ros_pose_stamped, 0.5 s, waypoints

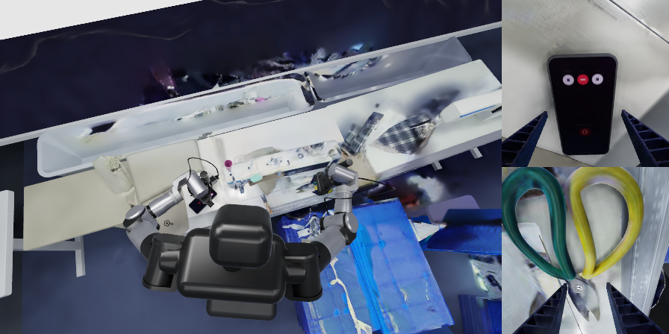R 398 -383 16, 4 19 -98, -98 -21 -8, 51. L 292 223 18, 0 -1 -100, -64 -77 1, 97. Camera 38 -43 1338, 33 1 -95, 7 -100 1
right_pose: {position: {x: 0.3979, y: -0.3827, z: 0.0155}, orientation: {x: -0.775, y: 0.624, z: 0.043, w: 0.086}}
right_gripper: {position: 0.0512}
left_pose: {position: {x: 0.2921, y: 0.2229, z: 0.0177}, orientation: {x: 0.941, y: -0.338, z: 0.000, w: 0.003}}
left_gripper: {position: 0.0973}

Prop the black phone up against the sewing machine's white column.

right_pose: {position: {x: 0.3995, y: -0.3833, z: 0.0170}, orientation: {x: -0.776, y: 0.623, z: 0.043, w: 0.087}}
right_gripper: {position: 0.0000}
left_pose: {position: {x: 0.2921, y: 0.2231, z: 0.0118}, orientation: {x: 0.941, y: -0.337, z: 0.000, w: 0.004}}
left_gripper: {position: 0.0967}
